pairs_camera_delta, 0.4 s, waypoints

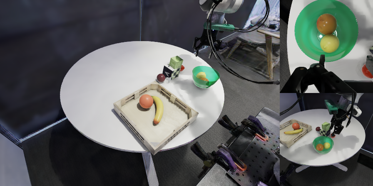R 365 -211 845, -10 90 43, -98 -16 9, 73. Camera 597, 1 -71 -71

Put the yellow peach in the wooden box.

position x=+20 y=+49 z=-27 rotation rx=-4.5 ry=+0.3 rz=-1.5 grip=+1
